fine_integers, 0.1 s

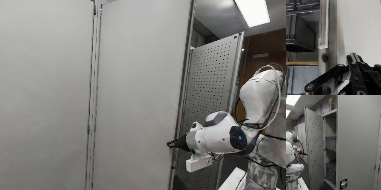R 318 425 523, 84 -13 -53, 16 99 0, 0. Camera -48 903 835, 80 -59 -9, -58 -81 9
31762,42460,52277,1691,21257,-899,0

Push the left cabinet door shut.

33499,38632,52354,2451,22014,-1216,0
